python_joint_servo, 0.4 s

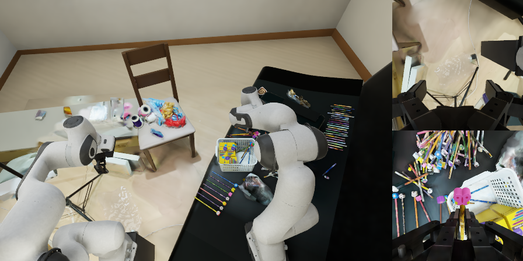R joints 15 17 -15 -121 -8 130 85, 545 -393 269, -12 -18 -98, -84 54 0, 7. L joints 0 -40 0 -154 -1 113 46, 327 368 432, -2 -1 -100, -100 1 2, 85. Camera -155 -43 1369, 56 -2 -83, -7 -100 -3
right.servo_j([0.270, 0.296, -0.260, -2.110, -0.142, 2.262, 1.476])
right.gripper.move(0.007)
left.servo_j([-0.006, -0.702, 0.007, -2.694, -0.009, 1.974, 0.801])
left.gripper.move(0.085)

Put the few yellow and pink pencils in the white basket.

right.servo_j([0.345, 0.185, -0.255, -2.210, -0.222, 2.196, 1.601])
right.gripper.move(0.000)
